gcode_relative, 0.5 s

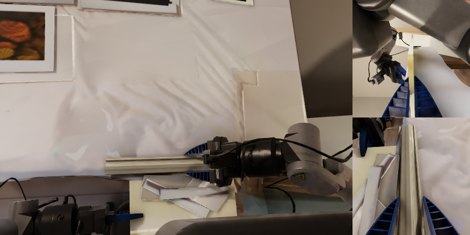R 170 24 17, -1 71 -71, 100 0 -1, 44. L 45 165 -6, 4 -100 1, 1 -1 -100, 7. Camera 146 192 703, 21 -19 -96, -4 -98 18

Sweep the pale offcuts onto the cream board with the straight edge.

T1 G91 G1 X60.2 Y-26.6 Z16.4 A0.3 B-0.1 C-6.0 S0.0
T2 G91 G1 X-1.0 Y2.2 Z21.6 A0.2 B0.5 C0.9 S0.0
